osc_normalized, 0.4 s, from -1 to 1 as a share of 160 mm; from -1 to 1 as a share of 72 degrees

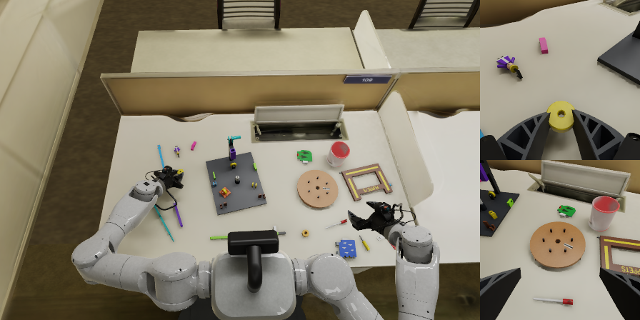R 247 -429 224, 71 29 -64, 38 -93 0, 84. L 519 294 31, 68 -40 -62, -50 -86 0, 29. Camera -106 45 1272, 48 -3 -87, -4 -100 1

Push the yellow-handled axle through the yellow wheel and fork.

[-0.258, -0.247, -0.457, -0.070, 0.176, -0.006, 0.05, 0.004, 0.003, 0.364, 0.000, -0.002, 0.000, 1.00]
